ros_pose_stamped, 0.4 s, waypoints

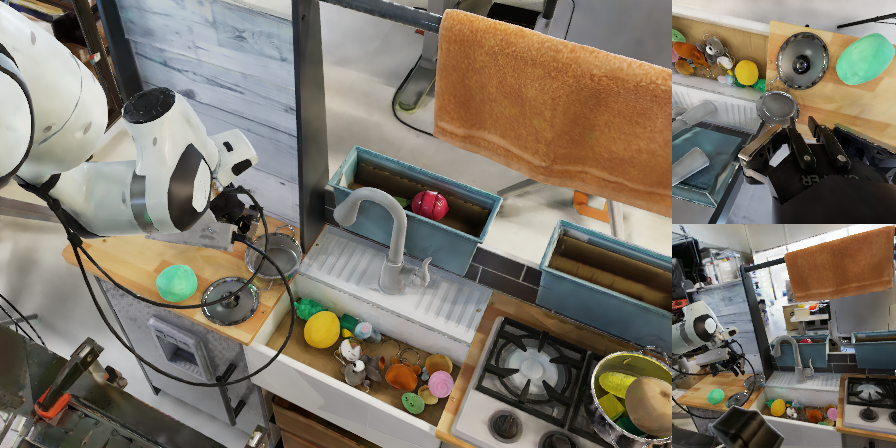R 657 128 80, 24 -9 -97, -22 97 -14, 30. Camera 150 -336 921, 56 31 -77, 48 -88 0
pose: {position: {x: 0.6571, y: 0.1284, z: 0.0801}, orientation: {x: -0.118, y: 0.985, z: -0.060, w: 0.114}}
gripper: {position: 0.0302}

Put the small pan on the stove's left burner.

pose: {position: {x: 0.6717, y: 0.1237, z: 0.0309}, orientation: {x: -0.091, y: 0.987, z: -0.062, w: 0.113}}
gripper: {position: 0.0299}
